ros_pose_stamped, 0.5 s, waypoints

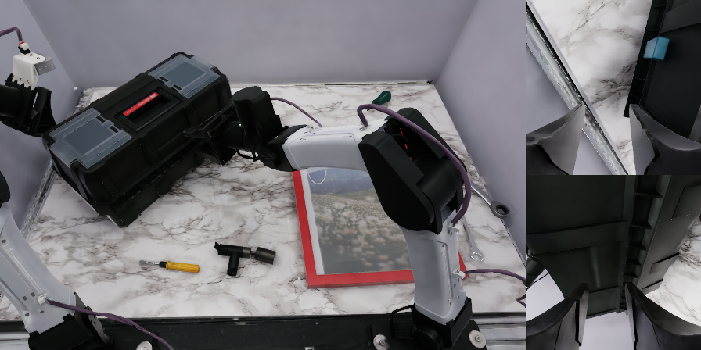R 399 135 157, 55 74 -39, -25 -30 -92, 36. L 439 467 172, 55 -31 -77, -49 -87 0, 46. Camera -115 0 707, 60 -1 -80, -3 -100 -1
right_pose: {position: {x: 0.3988, y: 0.1351, z: 0.1571}, orientation: {x: -0.789, y: 0.270, z: -0.170, w: 0.525}}
right_gripper: {position: 0.0363}
left_pose: {position: {x: 0.4395, y: 0.4672, z: 0.1720}, orientation: {x: 0.910, y: -0.239, z: 0.326, w: 0.087}}
left_gripper: {position: 0.0457}

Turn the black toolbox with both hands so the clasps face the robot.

right_pose: {position: {x: 0.4079, y: 0.1402, z: 0.1576}, orientation: {x: -0.781, y: 0.275, z: -0.176, w: 0.532}}
right_gripper: {position: 0.0362}
left_pose: {position: {x: 0.4523, y: 0.4557, z: 0.1737}, orientation: {x: 0.894, y: -0.255, z: 0.353, w: 0.105}}
left_gripper: {position: 0.0459}
